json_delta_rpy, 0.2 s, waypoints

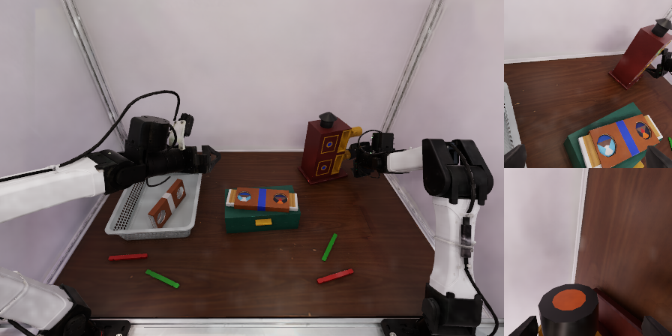R 603 -406 69, 84 11 -53, -51 -15 -84, 80. L 356 143 266, 74 -52 -42, -43 -85 29, 94. Camera -176 10 659, 77 0 -63, 0 -100 0

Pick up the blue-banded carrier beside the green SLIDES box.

{"right": {"position": {"x": -23.9, "y": -4.2, "z": 32.0}, "rotation": {"roll": -0.4, "pitch": -1.4, "yaw": 0.4}, "grip": 0.84}, "left": {"position": {"x": 0.1, "y": 0.0, "z": 0.3}}}
